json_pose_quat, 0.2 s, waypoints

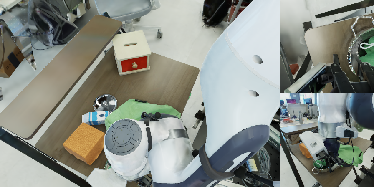R 450 264 37, -3 -1 -100, 99 -10 -3, 29. Camera 359 363 730, 30 -46 -84, -84 -54 0
{"arm": {"position": [0.450, 0.264, 0.037], "rotation": [0.007, -0.741, -0.671, 0.013], "gripper": 0.029}}

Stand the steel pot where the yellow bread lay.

{"arm": {"position": [0.459, 0.269, 0.027], "rotation": [0.003, -0.739, -0.673, 0.004]}}
